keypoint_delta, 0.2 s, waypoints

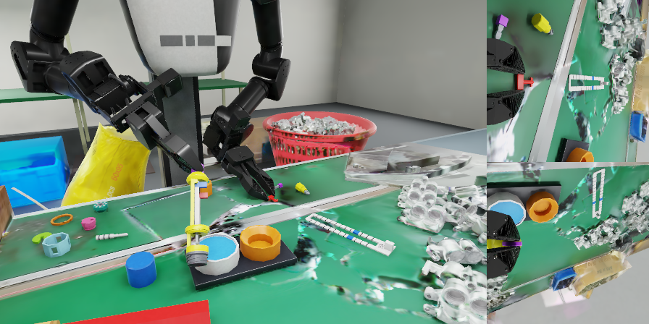R -86 196 504, 74 46 -50, 3 -75 -66, 6. L 61 356 708, 60 52 -62, -72 -1 -70, 21. Camera 366, -1 34 94, 100 2 0

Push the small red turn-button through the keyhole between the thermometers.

R499480508501500507503510514 L500500500510500511489500490
